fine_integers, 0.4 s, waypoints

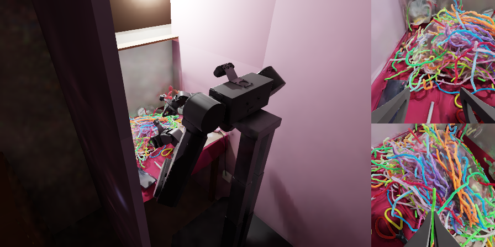R 516 37 188, 42 55 -73, 81 -59 1, 3. L 369 204 171, 82 20 -54, 22 -97 -2, 69. Camera -491 696 944, 63 -53 -56, -64 -77 0
51579,3655,18767,-23646,-12042,-9505,265,36895,20400,17111,-26352,-2828,-14398,6895

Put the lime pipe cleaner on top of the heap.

56545,9430,19720,-24029,-12364,-8506,36,36901,20416,17109,-26345,-2841,-14397,6982
